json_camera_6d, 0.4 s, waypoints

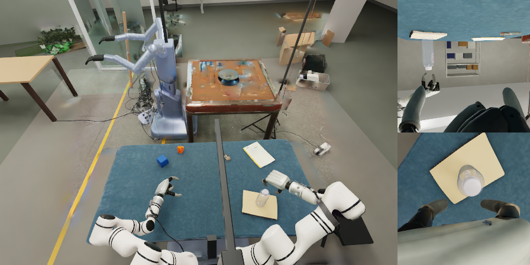R 404 312 1072, 1 67 74, -71 -52 48, 50, tips 4 93 129, -4 137 139, -16 84 83, -30 82 72, -46 85 63. L -125 338 1183, 94 -5 34, -27 -71 65, 94, tips 26 68 142, 31 151 143, 36 81 84, 45 81 68, 59 83 57. Camera 1236, -3 -67 -74
{"right": {"position": [0.404, 0.312, 1.072], "rotation": [-0.709, 0.529, -0.467, -0.706, -0.521, 0.480], "gripper": 0.050, "thumb": [0.004, 0.093, 0.129], "index": [-0.004, 0.137, 0.139], "middle": [-0.016, 0.084, 0.083], "ring": [-0.030, 0.082, 0.072], "little": [-0.046, 0.085, 0.063]}, "left": {"position": [-0.125, 0.338, 1.183], "rotation": [-0.208, 0.702, 0.681, -0.271, -0.710, 0.650], "gripper": 0.094, "thumb": [0.026, 0.068, 0.142], "index": [0.031, 0.151, 0.143], "middle": [0.036, 0.081, 0.084], "ring": [0.045, 0.081, 0.068], "little": [0.059, 0.083, 0.057]}}

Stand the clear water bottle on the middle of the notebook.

{"right": {"position": [0.436, 0.298, 1.060], "rotation": [-0.704, 0.544, -0.456, -0.709, -0.515, 0.481], "gripper": 0.057, "thumb": [0.004, 0.093, 0.129], "index": [-0.004, 0.137, 0.139], "middle": [-0.016, 0.084, 0.083], "ring": [-0.030, 0.082, 0.072], "little": [-0.046, 0.085, 0.063]}, "left": {"position": [-0.125, 0.337, 1.183], "rotation": [-0.208, 0.702, 0.681, -0.272, -0.710, 0.649], "gripper": 0.098, "thumb": [0.025, 0.069, 0.142], "index": [0.031, 0.150, 0.143], "middle": [0.036, 0.081, 0.084], "ring": [0.045, 0.081, 0.068], "little": [0.059, 0.083, 0.057]}}
